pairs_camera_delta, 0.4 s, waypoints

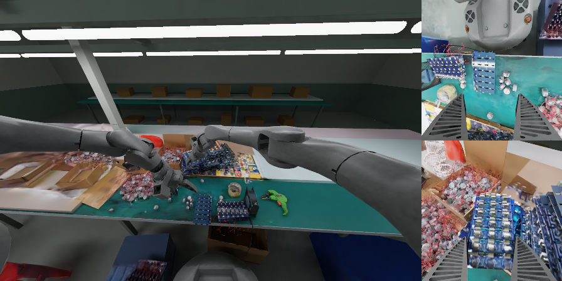R -123 144 844, -30 44 84, 84 -29 46, 92. L -132 274 626, 35 70 63, -94 27 23, 106. Base. Camera 726, -1 -84 -54

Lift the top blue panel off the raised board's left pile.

R: position x=+2 y=-7 z=-9 rotation rx=+0.0 ry=+0.4 rz=-0.6 grip=-7 | L: rotation rx=+0.0 ry=-0.1 rz=+0.0 grip=+2 | base forward=+0 left=+0 turn_left=+0.0
